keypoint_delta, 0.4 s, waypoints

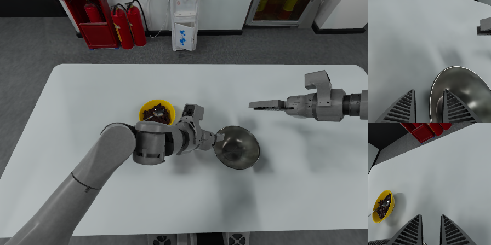R 269 511 351, -64 65 41, 76 62 21, 29. L 129 580 266, 57 73 37, 81 -46 -36, 44. Camera 642, 2 88 48, 100 -2 0

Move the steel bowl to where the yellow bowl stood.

R499500499498497500505502503 L504506498464520516536480484
